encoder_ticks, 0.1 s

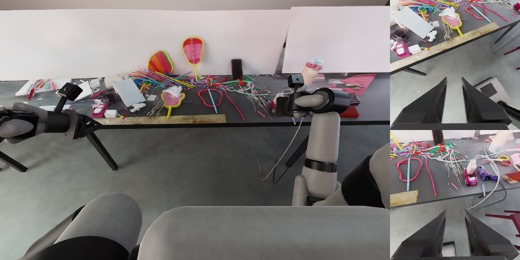R joints -1 10 18 -137 33 89 19, 550 -288 165, 74 -11 -66, -14 -99 1, 35. L joints 41 67 81 -133 59 64 -47, 420 395 201, 65 -31 -70, -42 -91 1, 30. Torso joints 532. Base. Camera 66 61 535, 70 0 -71, 0 -100 0
2039,2161,2252,487,2421,3058,2267,35,2515,2814,2966,535,2718,2776,1509,30,532,0,0,2048

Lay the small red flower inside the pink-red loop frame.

2039,2161,2252,487,2421,3058,2267,36,2515,2814,2966,535,2718,2776,1509,30,532,10,2,2048
